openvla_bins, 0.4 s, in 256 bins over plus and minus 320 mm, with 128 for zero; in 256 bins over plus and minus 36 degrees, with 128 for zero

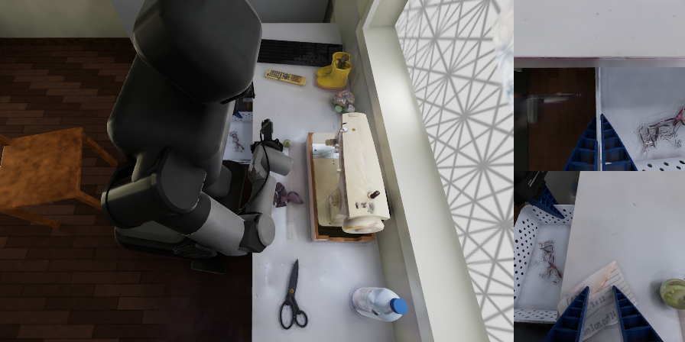R 37 -107 1099, -3 -28 96, 100 -6 2, 30. L -79 -261 1252, 43 43 79, 0 88 -48, 3. Camera 980, 0 -40 -92

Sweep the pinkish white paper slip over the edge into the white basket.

122 122 131 134 127 127 76 128 128 128 128 128 128 0
